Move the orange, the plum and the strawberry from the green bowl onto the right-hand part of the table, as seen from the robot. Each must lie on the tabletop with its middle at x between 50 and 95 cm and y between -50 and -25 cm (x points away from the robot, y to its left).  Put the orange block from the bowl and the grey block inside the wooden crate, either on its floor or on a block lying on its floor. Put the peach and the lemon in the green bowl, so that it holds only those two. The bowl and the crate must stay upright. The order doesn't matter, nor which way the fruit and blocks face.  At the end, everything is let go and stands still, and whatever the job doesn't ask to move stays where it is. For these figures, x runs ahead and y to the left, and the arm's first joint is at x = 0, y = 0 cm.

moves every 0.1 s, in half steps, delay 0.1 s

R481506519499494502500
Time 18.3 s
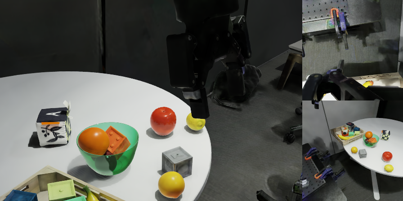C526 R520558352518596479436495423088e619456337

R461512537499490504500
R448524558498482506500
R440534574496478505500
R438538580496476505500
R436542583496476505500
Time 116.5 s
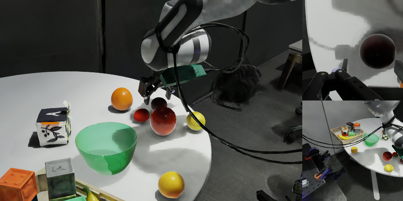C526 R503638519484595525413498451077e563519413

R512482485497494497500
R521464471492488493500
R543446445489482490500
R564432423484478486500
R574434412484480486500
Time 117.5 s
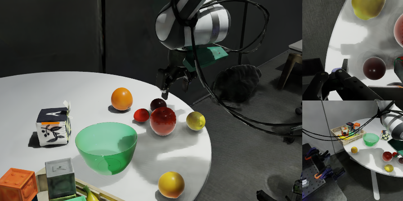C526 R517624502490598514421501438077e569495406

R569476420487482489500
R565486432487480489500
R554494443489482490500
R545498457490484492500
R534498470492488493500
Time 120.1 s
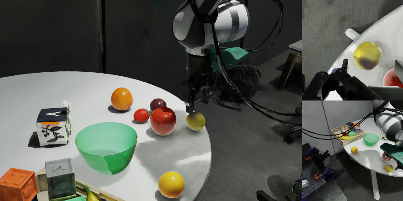C526 R532627486500600499436499423077e574488404

R502498494
R502498494
R502498494
R502498494
R502498494
R501496496
R501496498
R501496498
R501496498
R503496499
R502496501
hold
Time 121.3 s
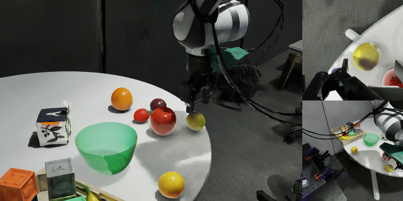C526 R532627485500600499436499423077e574488404

hold
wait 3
R494522511
R489538519
R488544523
R487554525
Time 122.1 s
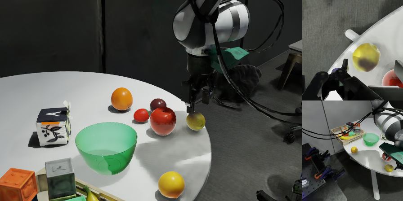C526 R532628485500600499436499423077e574488404

R484556526
R484556526
R485550524
R485542524
R487536519
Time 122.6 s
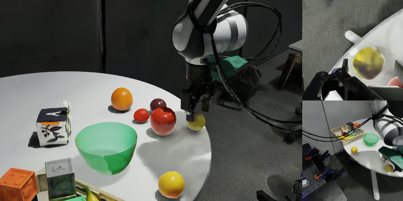C526 R532634485500600498436499423077e573492406

R488532515
R492530512
R493530508
R493526508
R492522510
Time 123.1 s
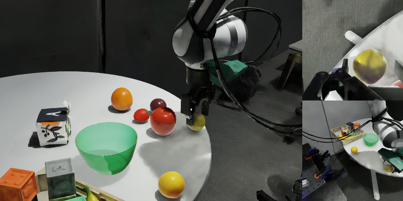C526 R532637485500600498436499423077e573494407

R492520510
R492518510
R492518510
R492518510
R492516510
R493512508
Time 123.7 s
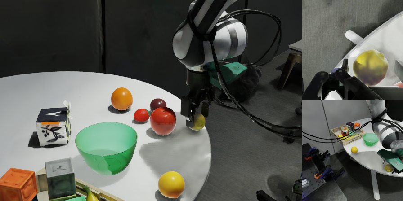C526 R532638485500600499436499423077e572494407

R493506508
R493502508
R496498505
hold
hold
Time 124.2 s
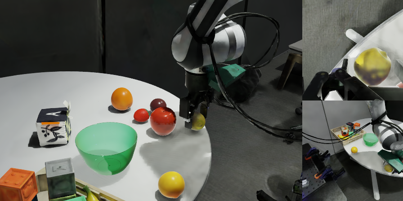C526 R531640486500600500436500423077e572496408

hold
hold
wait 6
R501500498500500500460
R501500498500500500460
R501500498500500500460
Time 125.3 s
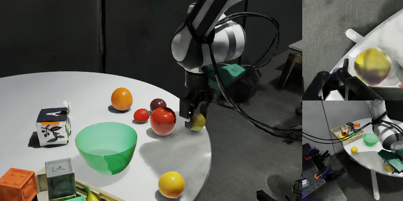C526 R531640486500600500436500423069e572496408

R501500498500500500460
R501500498500500500460
R501500498500500500460
R501500498500500500460
R501500498500500500460
